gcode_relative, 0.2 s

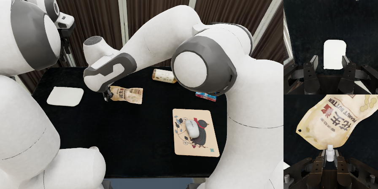R 428 222 130, 0 0 -100, -79 -62 0, 18. L 548 418 295, 0 0 -100, -100 3 0, 52. Camera -123 20 825, 64 3 -77, 4 -100 0

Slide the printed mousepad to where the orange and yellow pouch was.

T1 G91 G1 X-8.7 Y20.8 Z-7.1 A0.0 B-0.2 C1.0 S0.3
T2 G91 G1 X3.2 Y8.0 Z3.4 A0.0 B0.0 C0.0 S51.9
